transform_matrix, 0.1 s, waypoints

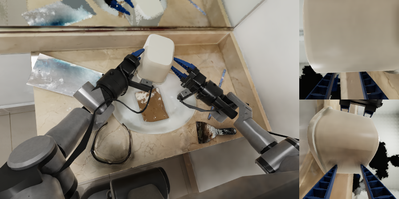R 480 -197 96, 79 61 -11, 5 11 99, 51. L 529 -61 93, 65 -75 -16, -14 9 -99, 47. Camera 178 177 718, 24 -34 -91, -22 -93 29
right matrix: -0.616 0.050 0.786 0.480 0.786 0.115 0.608 -0.197 -0.060 0.992 -0.110 0.096; gripper: 0.051
left matrix: -0.752 -0.137 0.645 0.529 -0.658 0.092 -0.747 -0.061 0.043 -0.986 -0.159 0.093; gripper: 0.047

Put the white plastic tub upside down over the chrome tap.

right matrix: -0.628 0.039 0.777 0.480 0.776 0.112 0.621 -0.190 -0.062 0.993 -0.100 0.088
left matrix: -0.762 -0.130 0.635 0.525 -0.647 0.089 -0.757 -0.069 0.042 -0.987 -0.152 0.085; gripper: 0.048
